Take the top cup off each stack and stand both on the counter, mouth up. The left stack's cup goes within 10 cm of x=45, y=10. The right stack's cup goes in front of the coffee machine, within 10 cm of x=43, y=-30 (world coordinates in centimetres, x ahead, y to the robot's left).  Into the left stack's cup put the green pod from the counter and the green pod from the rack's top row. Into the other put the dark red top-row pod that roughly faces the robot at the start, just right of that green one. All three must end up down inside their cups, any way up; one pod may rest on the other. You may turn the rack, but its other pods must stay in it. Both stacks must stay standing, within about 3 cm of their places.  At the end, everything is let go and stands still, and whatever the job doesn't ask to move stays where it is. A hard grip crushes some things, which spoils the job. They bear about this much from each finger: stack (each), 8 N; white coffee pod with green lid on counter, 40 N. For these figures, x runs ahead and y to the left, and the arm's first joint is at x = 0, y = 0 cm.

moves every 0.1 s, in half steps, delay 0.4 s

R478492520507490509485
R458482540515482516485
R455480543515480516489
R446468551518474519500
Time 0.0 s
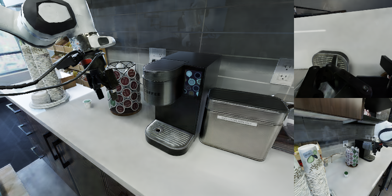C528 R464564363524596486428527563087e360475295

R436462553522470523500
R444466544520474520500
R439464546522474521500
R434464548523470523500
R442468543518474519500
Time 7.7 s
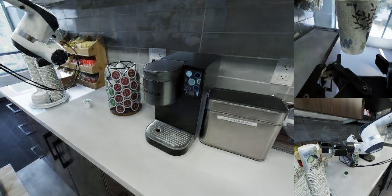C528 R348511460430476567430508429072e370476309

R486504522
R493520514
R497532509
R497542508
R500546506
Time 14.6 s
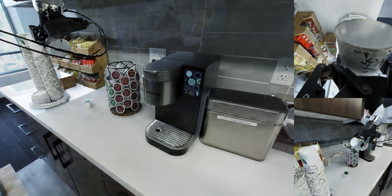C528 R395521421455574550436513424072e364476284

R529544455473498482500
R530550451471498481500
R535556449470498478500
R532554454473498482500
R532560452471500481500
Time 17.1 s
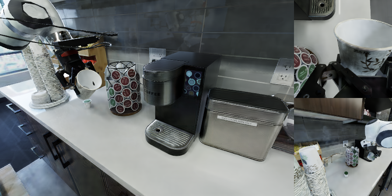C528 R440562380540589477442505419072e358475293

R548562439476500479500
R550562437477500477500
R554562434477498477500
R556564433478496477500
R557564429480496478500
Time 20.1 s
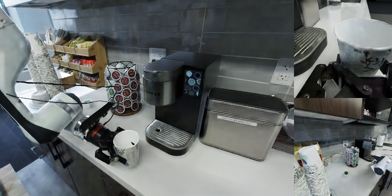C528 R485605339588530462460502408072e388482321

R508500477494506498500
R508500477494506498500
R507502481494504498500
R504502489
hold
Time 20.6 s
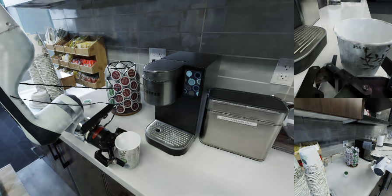C528 R485607339588529462460502409087e389482322

hold
R498498506
R497498503
R497498501
hold
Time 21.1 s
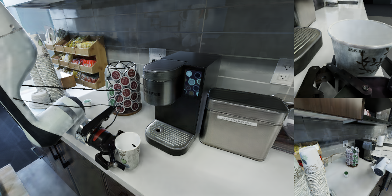C528 R486607336587528459458501409087e390483322

hold
hold
R473490511
R445482523
R420474533
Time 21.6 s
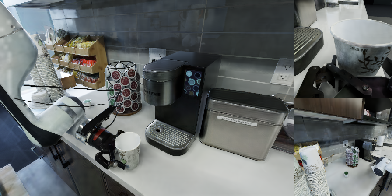C528 R486607337587527460458500409087e390483323

R424472528
R420464528
R418460526498498499500
R411458528499498497500
R427462520
R427462527498494495484
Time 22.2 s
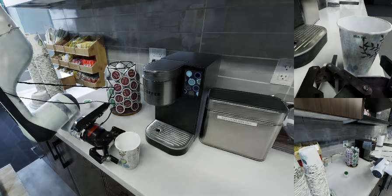C528 R478606342588527460458501409087e387482324

R427460531496492492484
R422458540497490490488
R433464531497492490500
R435462534499490491500
R434462536500488489500
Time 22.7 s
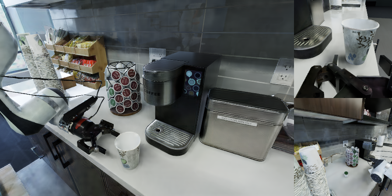C528 R466601350589525463461502408079e380480323

R427458544498488487500
R437464533500490487500
R436466534500490487500
R436466536503488486500
R429464544503486486500
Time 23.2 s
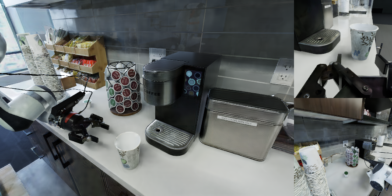C528 R455596359593519470469501405071e375479323

R441472534502490488500
R438472535502490488500
R437470539502488488500
R430470547504486489500
R440476538503490491500
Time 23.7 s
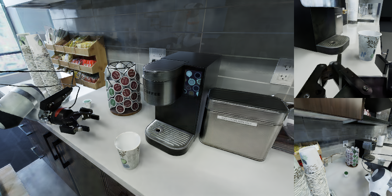C528 R444590369597510479478502402071e370479324

R438476541503490491500
R436476543503490491500
R428474551504488489500
R441482540505492493500
R439480540505490493500
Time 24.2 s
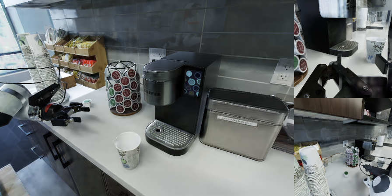C528 R433585377599503489489503401071e366479325

R436478543505490493500
R427474548505486491500
R440480538505490493500
R437480539503490492500
R434478540503488492500
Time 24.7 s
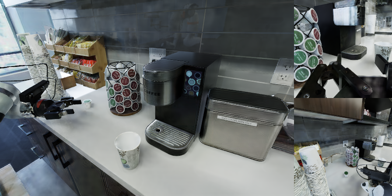C528 R422580386600496498498504400071e364480327

R427474548503486492500
R439480540502488494500
R438476543502488494500
R436474549502486494500
R426468556501484492500
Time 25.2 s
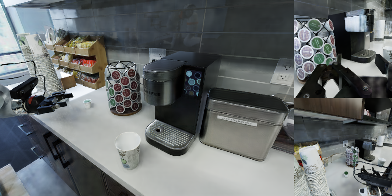C528 R411575394599490508508506401071e361480328

R440474548500486494500
R438474548500484494500
R435472551501484492500
R426468556502482490500
R438476548501486492500
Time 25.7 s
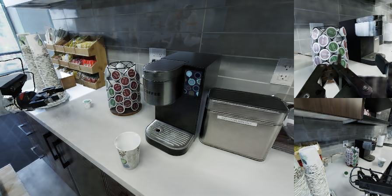C528 R399570402598486517518509402071e359481329

R436476547500486494500
R433474550501484492500
R425468556501482492500
R437474545500486494500
R435474545500486494500
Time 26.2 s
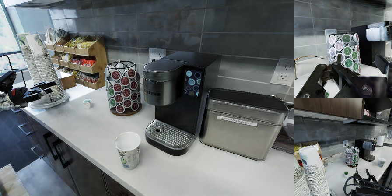C528 R388564410595481526529510405071e357482331

R430472547501486492500
R421468552502484490500
R436476543501488492500
R433476544502488494500
R431474545503488492500
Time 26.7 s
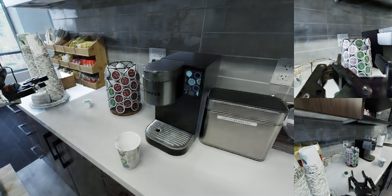C528 R376559417590476536539510408071e355483333

R420468550503486492500
R434476540500488494500
R432476541502488494500
R429472543503488492500
R419468547503486491500
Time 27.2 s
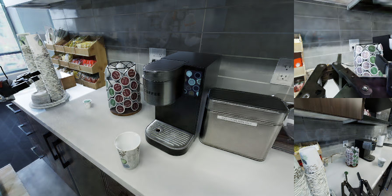C528 R364554425585471543548510413071e353484335

R435476538503490492500
R434478540502490494500
R431474543503490492500
R423468549503488491500
R436476541503492492500
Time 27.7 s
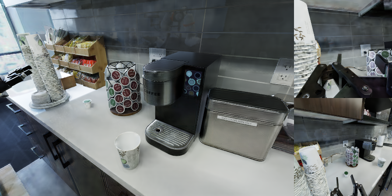C528 R351548432579465550557510418071e351486338

R438476543503492492500
R436474549503490492500
R428468557503490491500
R445476546503492492500
R446474551503494492500
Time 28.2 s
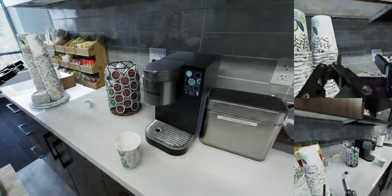C528 R338543438573460556564510424071e348488341

R443472558503492491500
R439470563502492490500
R450476556501494492500
R458482557500496494500
R463486555498496493500
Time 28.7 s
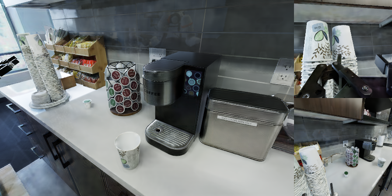C528 R327537446566455560570508429071e346491344

R468488554498496493500
R473490550498496495500
R477492545498496495500
R479492539
R483494536
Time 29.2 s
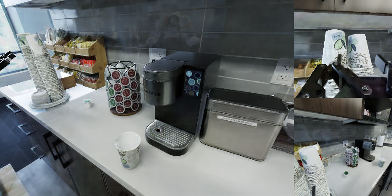C528 R319532453561450561573506432071e344494347

R483494534497498497500
R484494532
R484496532497498497500
R487498529
R491500524
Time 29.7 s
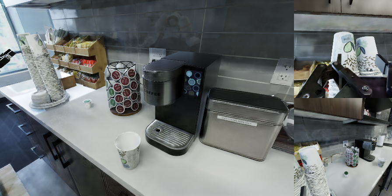C528 R315530458559448562574505433071e343495349

R493502521
R495502519
R496502518
R496502518
R496502516
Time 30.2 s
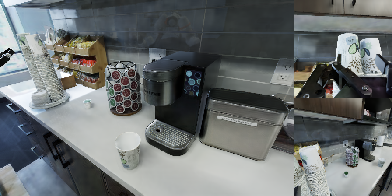C528 R314529460558447562575504434071e343496350

R498502510
R498502506
hold
hold
hold
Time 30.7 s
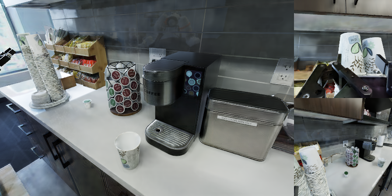C528 R313529462557448563575503434071e343497350

hold
R510466512
R521432529501498503500
R534412542
R546404549
R551416546501500503500
R550436544
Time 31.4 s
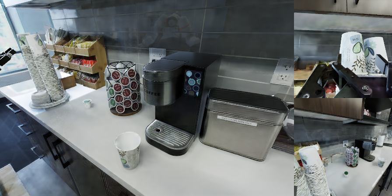C528 R313528464557448563575503434071e343497350

R542458536
R535474532
R528488523
R522496516
R514512509
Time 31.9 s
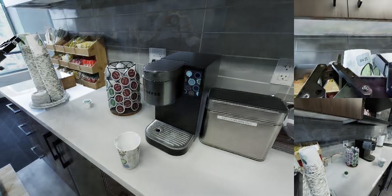C528 R320513473559448562575505434071e346494348

R509526505
R508538503
R506544502
R506544500
R505540498
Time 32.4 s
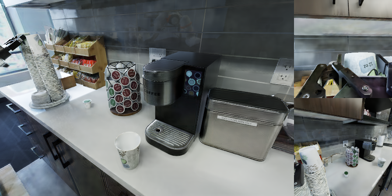C528 R324512477558448562575505434071e348494349

R506532496505498504500
R505526493507498505500
R505518491507498505500
R505516491505498504500
R505516491505498504500
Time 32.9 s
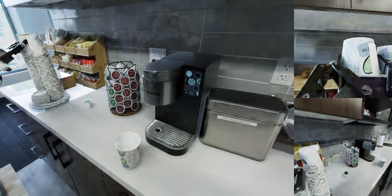C528 R324518479558449564575502434071e347496351

R505516491505498504500
R505498491505498504500
R506480489505498504500
R507448488
R505414485
R505386485
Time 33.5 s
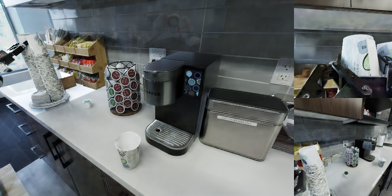C528 R324520479558449564575503434071e347496351

R505370485
R508358484
R512354483
R518398485495502502500
R519442488493502502500
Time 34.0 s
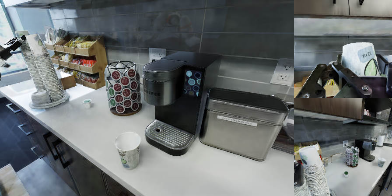C528 R323510478558447562576506435071e348494348

R515484493493502502500
R514506497493502502500
R514512497492502504500
R514512497492502504500
R512508496495502502500
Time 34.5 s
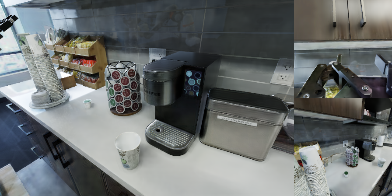C528 R323487476557446562576506435071e349488340

R506502494
R503498492
R501496492
R498496493
R499496496
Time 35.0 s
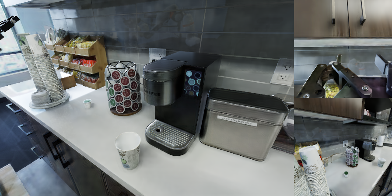C528 R324489477558448563575505434071e350487340

hold
hold
hold
hold
hold
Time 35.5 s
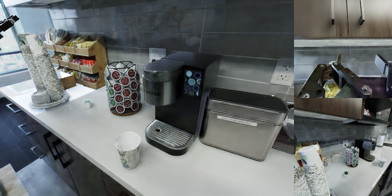C528 R325488476558449563575505434071e350487339

hold
R484514486510498491500
R469530469518494479500
R456548457524494475500
R447566451527492473500
R450568456525492479500
R453572464520494486500
R458576468515494493500
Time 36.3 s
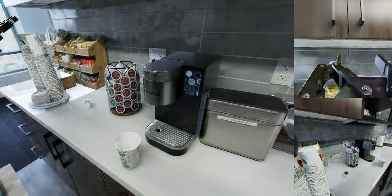C528 R323490474555445562576503435071e350487339

R461570473513496498500
R464576476507496505500
R468576482503498510500
R476576485500500513500
R484558486502502511500
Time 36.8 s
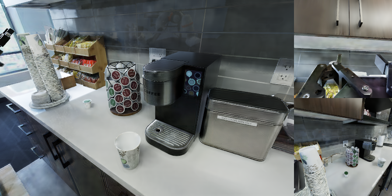C528 R317505467548436560577499436071e347490343

R487550489502504513500
R490544492502504513500
R491540495499504515500
R491534497501504515500
R490528498502504513500
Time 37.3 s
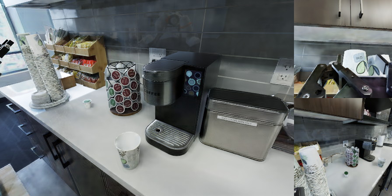C528 R313518464550440562577499437071e344494347

R490526498502502511500
R491524501502502511500
R491526501502502511500
R490524503502502511500
R490520503505502510500
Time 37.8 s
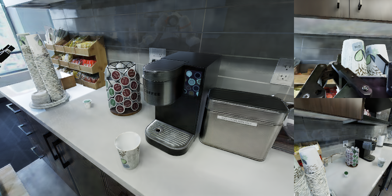C528 R312524463554445564576500436071e343495348

R490514503505502508500
R490510503506502506500
R490506503506502506500
R490506503506502506500
R490504503506502506500
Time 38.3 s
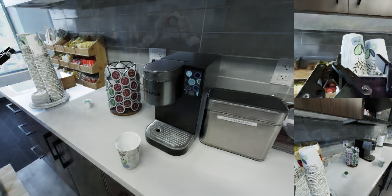C528 R312528463556449565576501435071e343496349

R491504501507502505500
R496504501505502504500
hold
hold
R504496501
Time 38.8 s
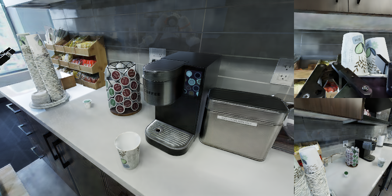C528 R311528463557449564576503435071e342496350

R503496499
R501496498
R501496498
R501498498
R501498498
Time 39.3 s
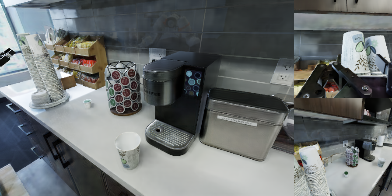C528 R311529464559449563575506434071e341498351

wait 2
R515464512
R529430525
R541410540
R547406551
R546420555495498496500
R542440554494498494500
R533462550495498492500
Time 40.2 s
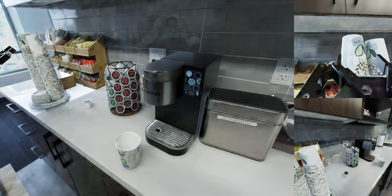C528 R313525465559448562575507434071e342497350

R523474547495498492500
R513488541495496492500
R507496534495496492500
R499514527495496492500
R496528524495498492500
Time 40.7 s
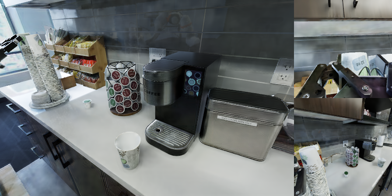C528 R323512472561449561574509434071e346492346

R492540523495498492500
R493548521496498492500
R491548518498498493500
R492544516500498494500
R493534512502498494500
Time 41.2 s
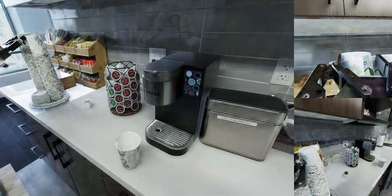C528 R325513475560449561574508434071e347493347

R491528512502498494500
R492518510502498494500
R492518510
R492516510
R492516510
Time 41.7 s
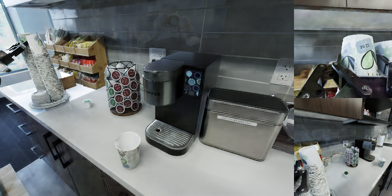C528 R325520477560450563574505433071e346495350

R493498508
R493482508
R494448504
R495416502
R496386501
R494370498497496497500
R495356496495496496500
